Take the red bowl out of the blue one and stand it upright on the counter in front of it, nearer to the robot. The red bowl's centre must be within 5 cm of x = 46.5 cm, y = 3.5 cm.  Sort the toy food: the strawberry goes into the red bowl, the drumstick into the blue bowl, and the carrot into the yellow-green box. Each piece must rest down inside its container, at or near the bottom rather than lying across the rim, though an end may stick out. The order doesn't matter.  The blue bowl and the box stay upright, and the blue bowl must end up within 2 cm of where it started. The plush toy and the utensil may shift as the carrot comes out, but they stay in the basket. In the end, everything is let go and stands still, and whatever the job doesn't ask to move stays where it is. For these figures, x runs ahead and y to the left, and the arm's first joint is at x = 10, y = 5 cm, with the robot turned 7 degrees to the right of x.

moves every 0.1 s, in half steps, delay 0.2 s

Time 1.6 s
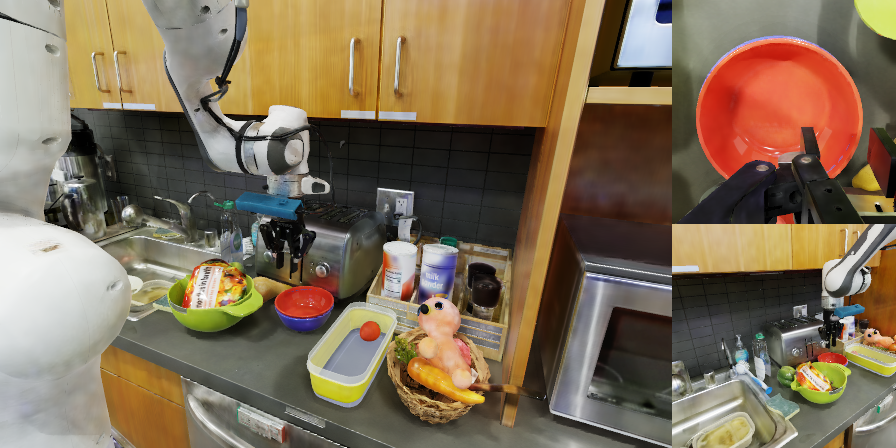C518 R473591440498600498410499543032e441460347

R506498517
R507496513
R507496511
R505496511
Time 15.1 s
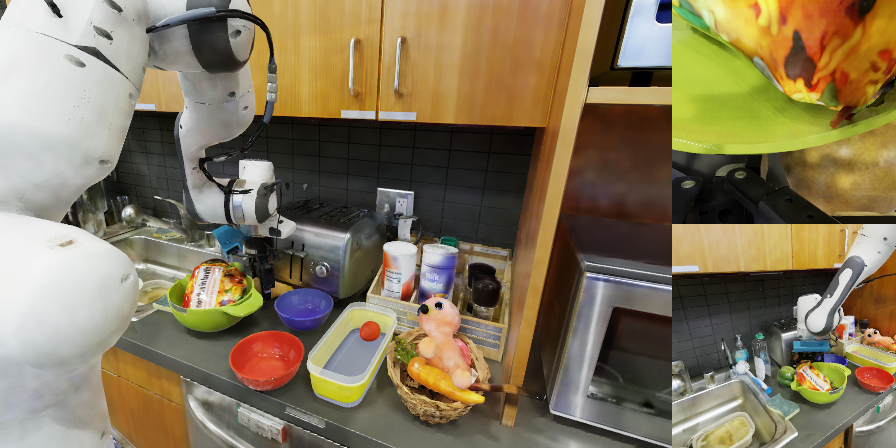C518 R452620460499600502454498589084e446476372

R498502498502500500460
R498500498500500500460
R498502496500500500460
R498502496500500500460
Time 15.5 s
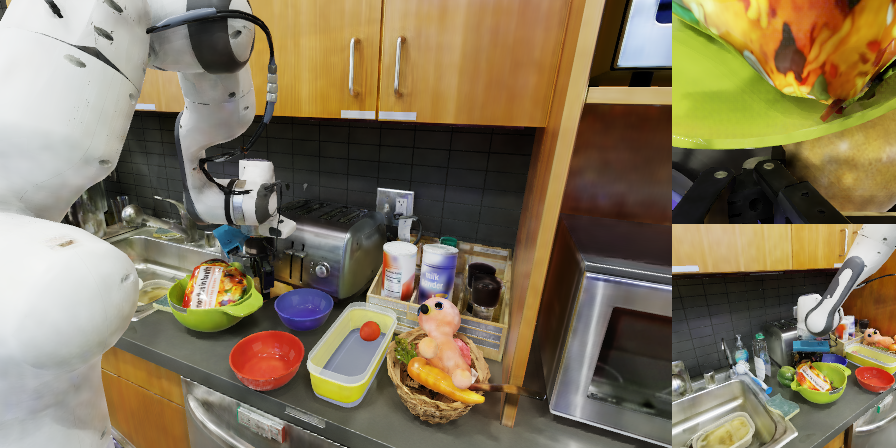C518 R452620461499600503454497589063e446476372

R501498492506504505460
R501496488509510509460
R504490484516520518490
R504484478521526525490
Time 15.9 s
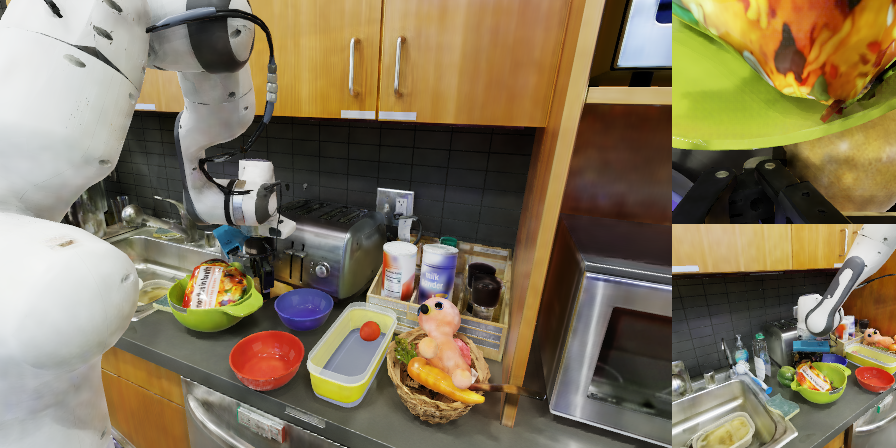C518 R452620461499600505455495589063e447476371

R507468475521528528490
R509452471519526526490
R513428477516524522490
R516408484512522517490
